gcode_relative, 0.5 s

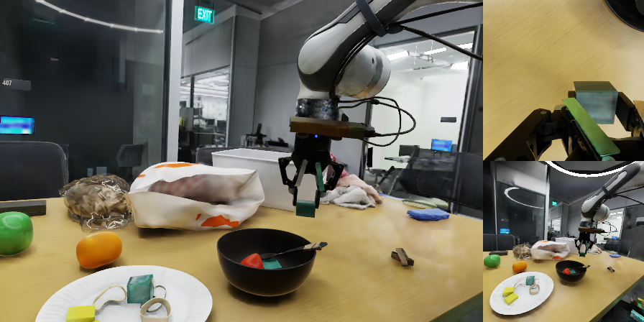R 392 -121 114, 1 5 -100, 83 56 3, 40. Camera 97 478 279, 62 -77 -13, -77 -63 6

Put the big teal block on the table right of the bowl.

G91 G1 X-3.3 Y-20.0 Z-41.8 A0.0 B0.0 C-0.2 S0.3
